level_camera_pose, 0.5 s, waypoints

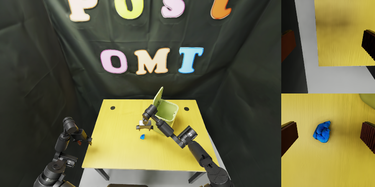R 7 1091 600, -3 97 24, 100 3 0, 83. L -506 1089 469, 2 100 -2, 100 -2 -4, 86. Camera 1216, -2 71 71, 100 3 0
R502773400497597524600503500083 L373772367502600498600498496086

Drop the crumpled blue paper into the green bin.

R497795395503597525599501487085 L374772368502600498600498496086
